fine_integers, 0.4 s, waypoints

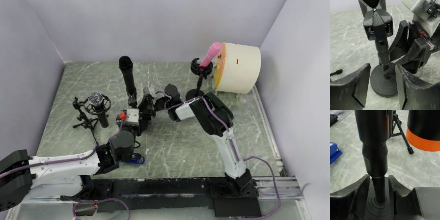R 318 118 84, -29 96 0, 96 29 -2, 31. L 260 116 178, 100 -6 -8, -7 -99 -8, 39. Camera -124 6 855, 52 -3 -85, -2 -100 2
31830,11772,8384,-10050,-13267,-9785,3060,25956,11649,17798,-22908,1638,-21195,3919

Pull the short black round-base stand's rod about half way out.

31798,11745,8329,-10058,-13263,-9775,3046,27403,11134,16783,-22289,14,-21708,3946
